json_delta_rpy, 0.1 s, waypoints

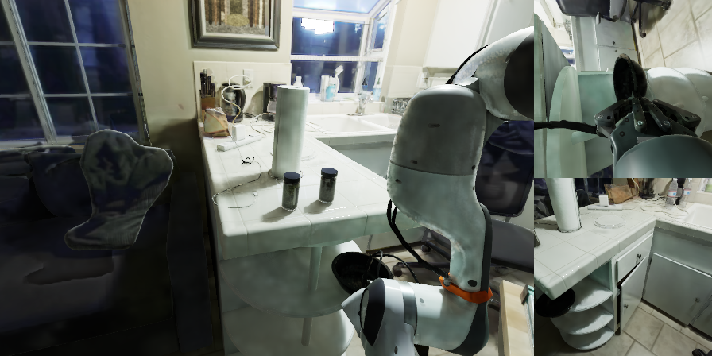R 417 -15 87, 41 -82 -39, -20 34 -92, 3. Camera 299 581 657, 57 -72 -40, -78 -63 2

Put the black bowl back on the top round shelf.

{"arm": {"position": {"x": 34.5, "y": -23.5, "z": -16.0}, "rotation": {"roll": 1.0, "pitch": -0.6, "yaw": 1.8}, "grip": 0.00}}
